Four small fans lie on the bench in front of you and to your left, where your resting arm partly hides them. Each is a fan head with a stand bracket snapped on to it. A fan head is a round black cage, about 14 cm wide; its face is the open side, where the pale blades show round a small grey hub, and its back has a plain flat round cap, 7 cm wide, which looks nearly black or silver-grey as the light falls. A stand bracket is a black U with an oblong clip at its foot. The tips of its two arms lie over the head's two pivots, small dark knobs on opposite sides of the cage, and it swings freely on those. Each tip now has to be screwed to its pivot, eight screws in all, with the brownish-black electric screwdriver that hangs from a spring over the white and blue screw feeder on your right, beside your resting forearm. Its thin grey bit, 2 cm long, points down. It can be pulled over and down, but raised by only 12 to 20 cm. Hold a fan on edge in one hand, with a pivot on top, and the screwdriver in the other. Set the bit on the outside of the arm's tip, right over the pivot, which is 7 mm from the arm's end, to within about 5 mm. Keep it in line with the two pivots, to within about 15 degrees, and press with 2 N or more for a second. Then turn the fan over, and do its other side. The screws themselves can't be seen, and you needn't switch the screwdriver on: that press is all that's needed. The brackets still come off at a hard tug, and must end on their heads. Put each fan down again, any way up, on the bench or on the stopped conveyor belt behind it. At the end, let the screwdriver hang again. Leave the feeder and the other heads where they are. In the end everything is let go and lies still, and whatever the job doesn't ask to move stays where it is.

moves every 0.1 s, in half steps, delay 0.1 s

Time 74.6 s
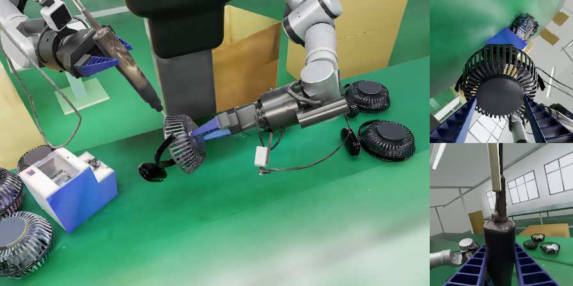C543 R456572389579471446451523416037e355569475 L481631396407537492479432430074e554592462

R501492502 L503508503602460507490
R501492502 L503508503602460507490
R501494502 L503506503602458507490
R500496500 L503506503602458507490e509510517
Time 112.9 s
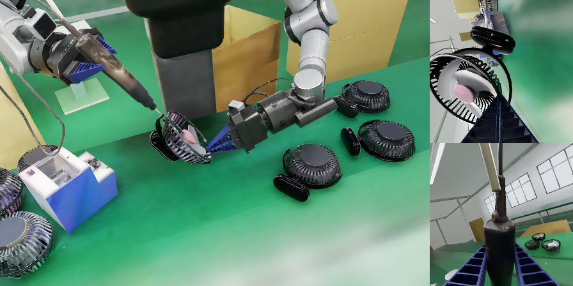C543 R449573387574467442453535419037e355568477 L484645399409526468528596500004e559605486

L495506515516494509497
L494504515520492510497
L495508517520494510497
L495508515511498505497
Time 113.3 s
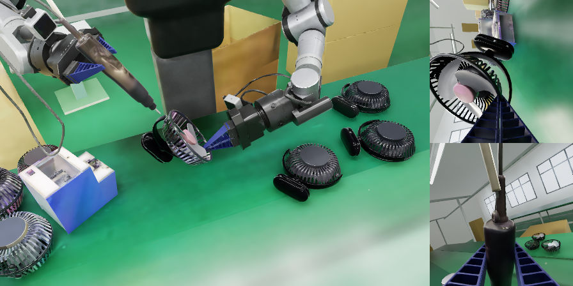C543 R449573387574467442453535419037e355568477 L483645402409523466519597514004e559607489

L496508513511498505497
L495508515516496509497
L495508515518496510497
L494508515517496507497
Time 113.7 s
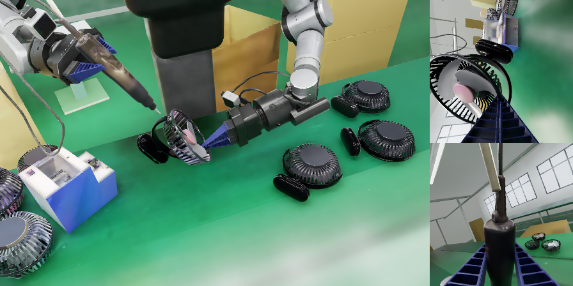C543 R449573387574467442453535419037e355568477 L482645403408520466512596524004e558608491

L497506512510498503497
L500508508
L500508506
L500508506
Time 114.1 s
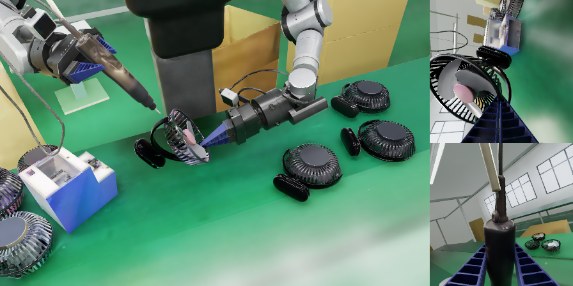C543 R449573387574467442453535419037e355568477 L481645404408519465509595529004e558608492

L500508506
L500508506
L501506504
L501504504
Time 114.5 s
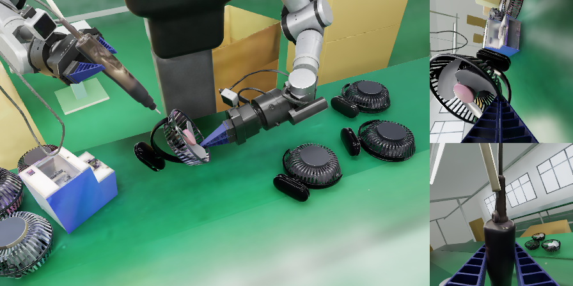C543 R449573387574467442453535419037e355568477 L481645405408520465509595529004e558608492

hold
hold
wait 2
R503508497
R506514495
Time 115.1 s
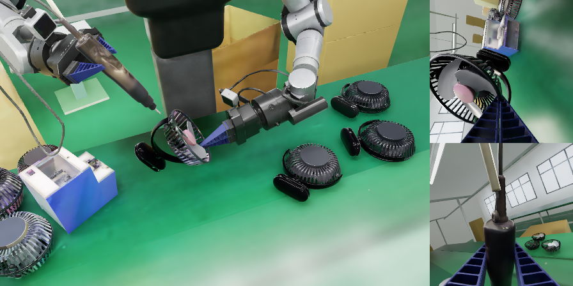C543 R449573387574467442453535419037e355568477 L481646405408520465510595530004e559608492

R504518493
R504516493
R502514494
R501516496
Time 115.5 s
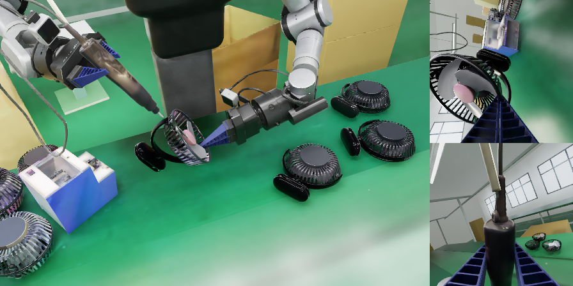C543 R450575387574466442453535419037e356570476 L481646405408520465510595530004e559608492

R501516498
R501516498
R501512498
R501510498
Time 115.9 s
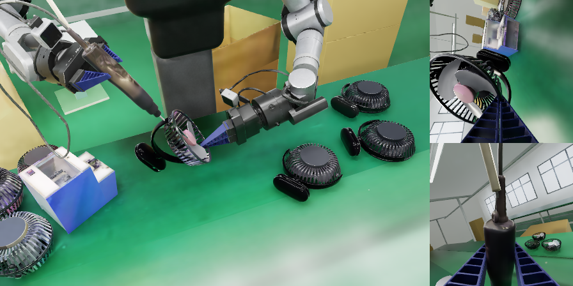C543 R451577387574466442453535419037e356572475 L482646405408520465510595530004e559608492

R498508499
R498508499
R498508499
R499508498
R501508498
R500506500
R500506500
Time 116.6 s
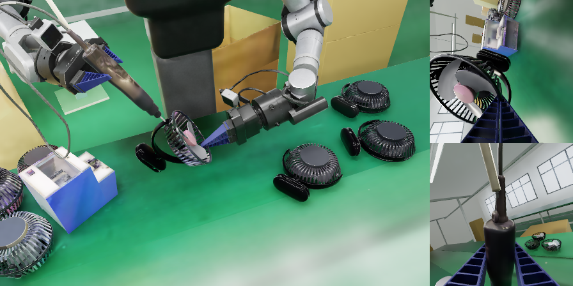C543 R451577386574466442453535419037e356572475 L482646405408521466510595530004e559608492

R500504500
R500504500
R500504500
R500504500
R501504498
R501504498
R500504500
R500504500
R500504500
R500504500
R494492500
R489480501
R472478504501502502490 L511502497498510487498
R457478506501504504490 L521508498495518474498
R452480509499510510490 L528508498493522469498
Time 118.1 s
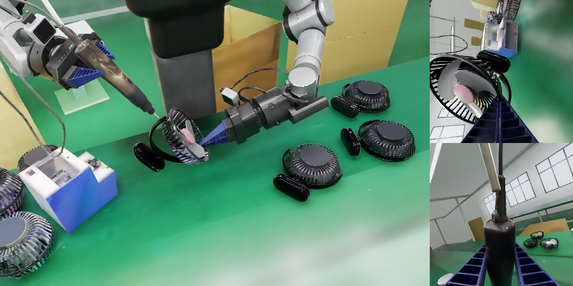C543 R446575387574468441451536420037e355567478 L482645404408524469515595528004e560606490

R455484512500516515490 L524508503493522469498
R454492514502518515490 L525508499495522469497
R456494514502516515490 L525508499495522469498
R457500512502516515490 L526508497493522467498
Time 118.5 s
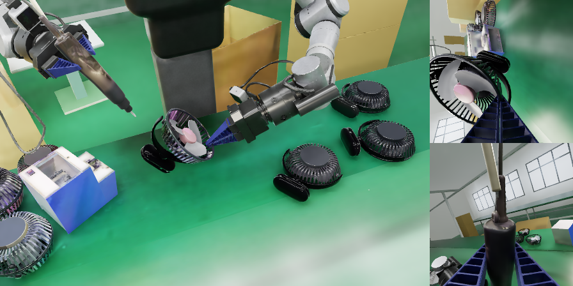C543 R437573389570477433440531427037e355557489 L486644404411541482538591518004e566599481

R459504513501516517490 L526508497493522467497
R461510511501518517490 L522504496493522469498
R461512511501518517490 L523504494495522469497
R464516510502516515490 L523506492495520467498
